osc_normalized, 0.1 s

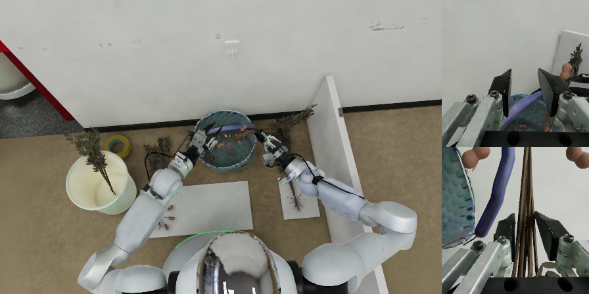R 571 -155 377, 80 60 -2, 13 -14 98, 21. L 561 4 484, 75 -63 -19, -65 -76 -2, 29. Camera 22 17 1636, 37 -2 -93, -9 -100 -2

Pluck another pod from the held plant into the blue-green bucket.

[0.000, 0.000, 0.000, 0.000, 0.000, 0.000, 1.00, 0.001, -0.001, 0.002, 0.000, 0.000, 0.000, 0.37]
